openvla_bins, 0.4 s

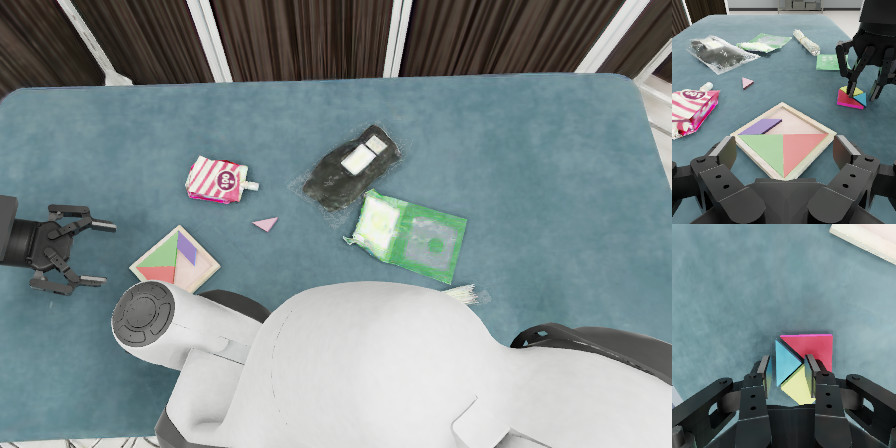R -197 214 784, 0 37 93, 31 -88 36, 31. L -384 50 785, 90 16 42, 1 93 -38, 85. Camera 833, 0 -37 -93

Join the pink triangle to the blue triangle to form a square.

128 128 128 128 128 128 92 128 128 128 128 128 128 255
